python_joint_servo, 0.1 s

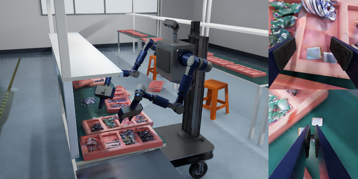R joints -57 98 79 -68 21 71 -37, 600 -47 75, 41 46 -79, 75 -66 1, 7. L joints -111 -85 108 -96 -44 92 53, 475 199 59, 10 -60 -79, -99 -17 0, 66. Camera 940 1678 857, -32 -88 -34, -94 34 0
right.servo_j([-0.993, 1.704, 1.384, -1.192, 0.374, 1.236, -0.646])
right.gripper.move(0.007)
left.servo_j([-1.934, -1.476, 1.881, -1.668, -0.767, 1.613, 0.928])
left.gripper.move(0.066)

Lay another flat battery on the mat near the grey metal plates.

right.servo_j([-0.996, 1.717, 1.385, -1.185, 0.344, 1.223, -0.609])
right.gripper.move(0.000)
